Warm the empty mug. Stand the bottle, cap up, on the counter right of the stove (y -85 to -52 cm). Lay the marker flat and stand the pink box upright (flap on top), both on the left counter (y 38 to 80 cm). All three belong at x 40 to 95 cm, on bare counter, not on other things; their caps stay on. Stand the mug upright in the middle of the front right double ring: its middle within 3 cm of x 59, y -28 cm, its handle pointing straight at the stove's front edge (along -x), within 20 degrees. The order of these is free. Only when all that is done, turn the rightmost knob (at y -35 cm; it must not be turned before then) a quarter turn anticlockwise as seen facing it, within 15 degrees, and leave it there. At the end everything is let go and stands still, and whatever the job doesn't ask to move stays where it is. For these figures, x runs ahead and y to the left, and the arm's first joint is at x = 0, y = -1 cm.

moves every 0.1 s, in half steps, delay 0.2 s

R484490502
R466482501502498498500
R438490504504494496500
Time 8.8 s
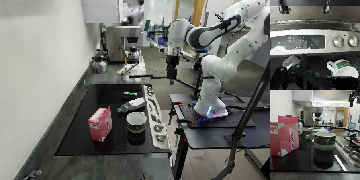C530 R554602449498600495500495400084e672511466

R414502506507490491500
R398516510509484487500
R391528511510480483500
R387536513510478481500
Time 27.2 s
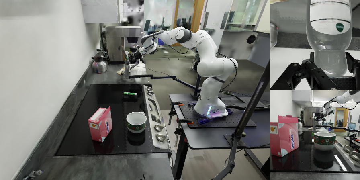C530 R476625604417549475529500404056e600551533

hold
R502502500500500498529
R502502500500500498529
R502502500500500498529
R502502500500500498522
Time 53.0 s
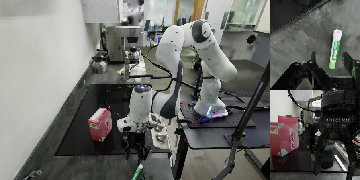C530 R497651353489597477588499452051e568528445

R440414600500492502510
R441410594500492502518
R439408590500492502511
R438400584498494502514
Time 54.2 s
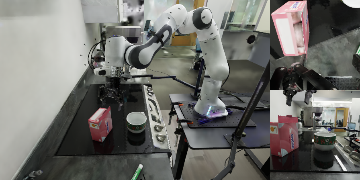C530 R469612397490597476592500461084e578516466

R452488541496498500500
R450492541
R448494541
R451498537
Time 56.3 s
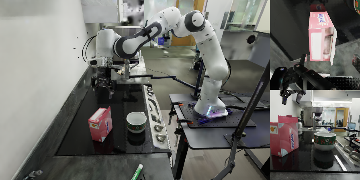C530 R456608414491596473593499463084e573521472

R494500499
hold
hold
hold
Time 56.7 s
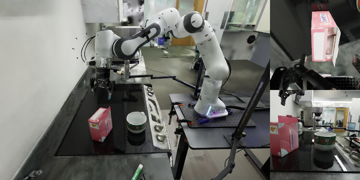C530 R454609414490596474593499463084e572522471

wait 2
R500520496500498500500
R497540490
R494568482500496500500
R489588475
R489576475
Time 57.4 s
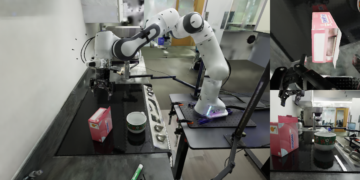C530 R454611414491596475593499464084e570523471

R488570477
R488562479
R488552483
R488544483
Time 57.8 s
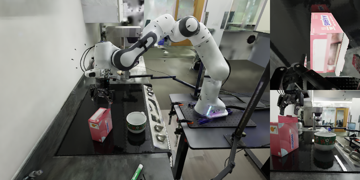C530 R454623411492596475594499466084e566528470

R488534485
R489526487
R489518489
R489514491
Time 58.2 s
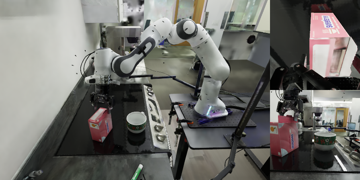C530 R453630409492596475594499466084e564531470

R489510493
R489510493
R491506493
R491504493
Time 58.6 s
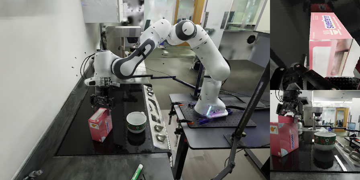C530 R453633408492596475594499466084e563532469

R491502495
R491500495
R491500495
R491500495
R494500497500502502460
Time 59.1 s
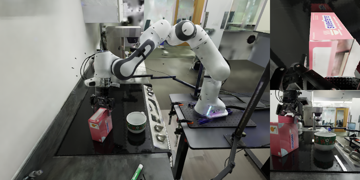C530 R453633408492596475594499466084e563533469

R496502498500502502460
R498500498500500502460
R500500500500500500460
R502502502500500500460
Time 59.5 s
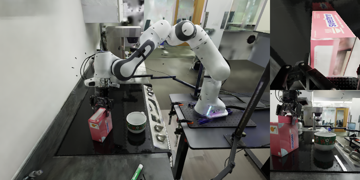C530 R452633407491596474594500465073e562533469

R502502502500500500460
R502502502500500500460
hold
hold
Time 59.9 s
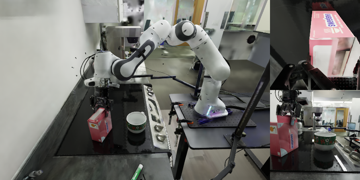C530 R452633407490596474594500465066e563532469

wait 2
R502486502
R502468502
R502440502
R502412502
R506418499
R512436497
R516458496
R518474494497500494490
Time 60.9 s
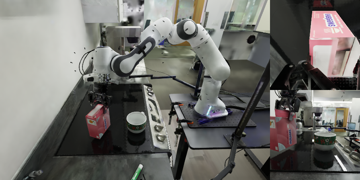C530 R450626408488596475594503465066e564531468

R518480494497500494490
R518480494497500494490
R514480497
R508484499
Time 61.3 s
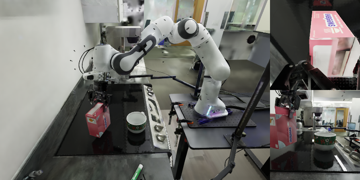C530 R450624408488596475594502465066e565530468

R504490502
R502496502
hold
hold
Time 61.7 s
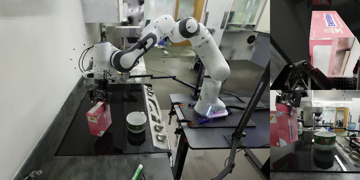C530 R452622407490596475594500465066e566528468

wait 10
R504500476500504500490
R507498453500508500490
R513502428502524498490
R515504412504540498490
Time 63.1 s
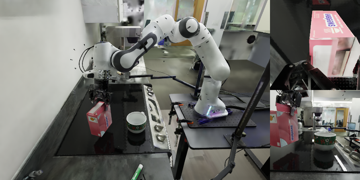C530 R452622406491596475594500465066e566528468

R513508410506550499490
R512510418510554501490
R509508429512558501490
R508506435512558503490
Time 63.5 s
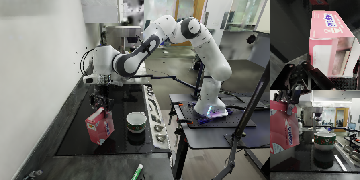C530 R456623392490596475586496450066e565528462

R506500437513560505490
R504498437511560507490
R502492434509560507490
R499490432509558507490
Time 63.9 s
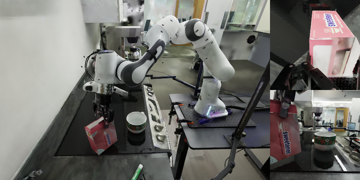C530 R460625380487597482569496428066e566528452

R497488430507558509490
R497486430507558509490
R497488428507558509490
R497490426507558509490
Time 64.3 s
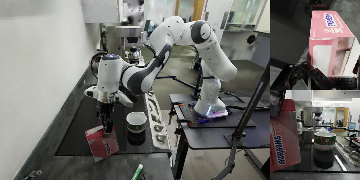C530 R463625368482598488547498412066e568528443

R496498422505556510490
R495506424505552510490
R488510441505542510490
R482524460505530508490
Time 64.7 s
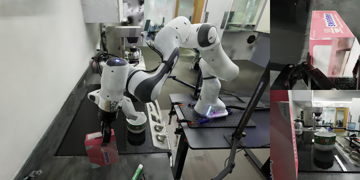C530 R466624357478597493524499403066e571529435

R477532474505520508490
R476536484507514507490
R479532486507510507490
R479522488505508508490
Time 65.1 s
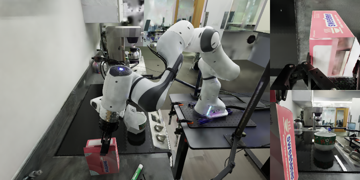C530 R468626349476597497508499400066e571533428

R479516488505506508490
R479514492505506508490
R479516492505504508490
R479518494503504508490
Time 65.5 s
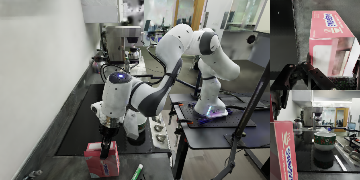C530 R468631348476597499506500400066e570536427

R479520492503504508490
R479516492503504508490
R479510492503504508490
R479506492503504508490
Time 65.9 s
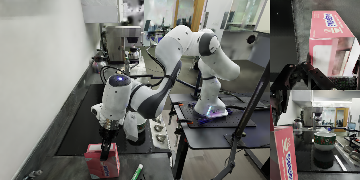C530 R468634348476597499505500400066e569537426

R479506492503502508490
R479506492503502508490
R483504492503502508490
R489504493
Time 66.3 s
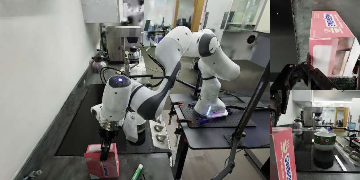C530 R467634348476597499505500400066e569538426

R494502497
hold
hold
hold
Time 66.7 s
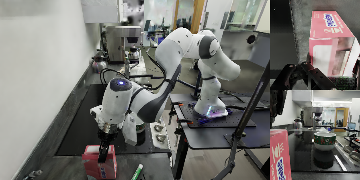C530 R465635347472596501504502400066e569539424

hold
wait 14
R502500502500500498519
R502500502500500498519
R502500502500500498519
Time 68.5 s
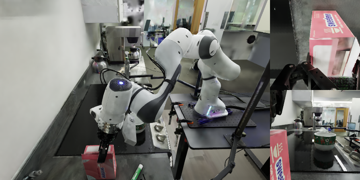C530 R465635347472596501504502400066e569539424

R502500500500500500513
R504498498500500500505
R504498496
R504496496
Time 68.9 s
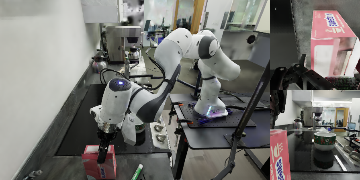C530 R465635348472596501503502400084e569539424

R504496496
R504496496
R504496498
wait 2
R506478501
